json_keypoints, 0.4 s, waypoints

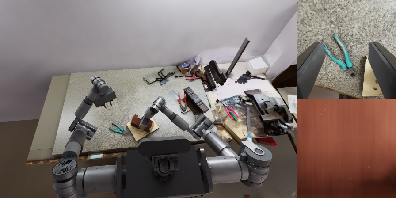R 426 84 78, 15 30 -94, 90 -44 0, 77. L 522 322 210, 0 -1 -100, 46 -89 1, 37. Camera -95 45 1246, 53 -2 -85, -7 -100 -2
{"right": {"points": [408.6, 48.0, 190.8, 382.9, 105.4, 77.6, 469.8, 62.3, 77.7]}, "left": {"points": [521.4, 322.6, 329.6, 534.9, 296.5, 209.9, 509.0, 346.7, 209.3]}}

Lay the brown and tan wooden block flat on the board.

{"right": {"points": [409.4, 49.4, 188.3, 401.9, 97.3, 75.1, 451.8, 72.5, 75.0]}, "left": {"points": [521.3, 322.7, 329.6, 534.6, 297.0, 209.9, 509.2, 346.2, 209.3]}}
